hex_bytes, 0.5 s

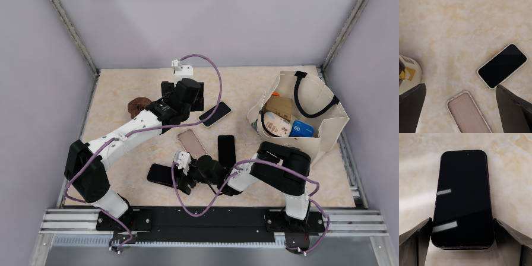R -117 913 324, -90 37 24, 28 5 96, 72. L -79 721 553, 0 48 88, 100 2 -2, 86. Camera 955, -3 87 49, 100 4 0

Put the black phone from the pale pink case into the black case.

7F18098087EB7F8802000800800800800800800000
